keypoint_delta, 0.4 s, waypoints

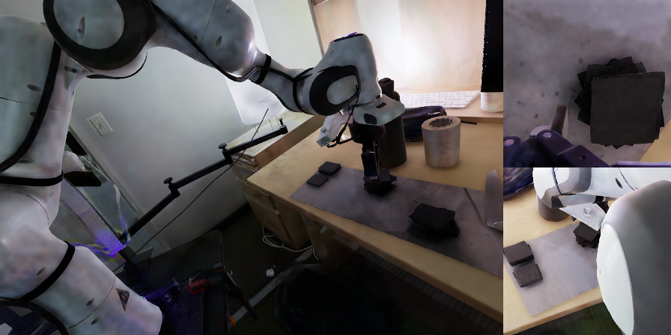R 183 411 562, 0 100 0, 44 0 90, 88. Camera 457, -18 42 89, 92 38 0

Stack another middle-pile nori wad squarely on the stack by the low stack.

R498499499498500496502500504
